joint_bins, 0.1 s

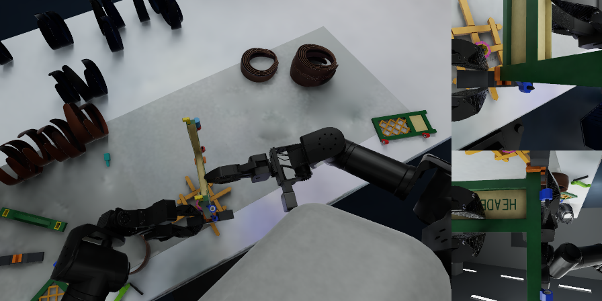R joints -14 -45 37 -88 68 -46 -27, 371 -30 170, 26 97 0, -1 0 100, 20. L joints -14 44 -40 -114 -4 22 -69, 297 43 77, -19 -67 -72, -96 27 0, 26. Camera 165 21 872, 34 -17 -93, -44 -90 0

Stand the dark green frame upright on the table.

128 128 128 128 128 128 128 0 127 127 128 129 128 127 128 0
